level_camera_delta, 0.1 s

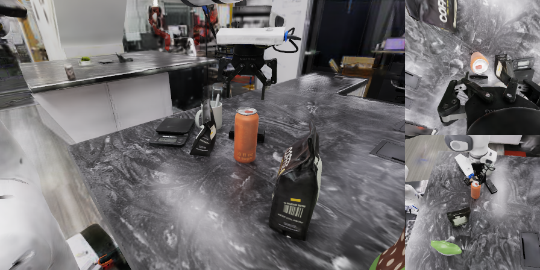R 110 185 583, -2 100 2, -96 -3 29, 88. Camera 377, -2 45 89, 100 3 0

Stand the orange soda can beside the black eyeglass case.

R504507490499498498499
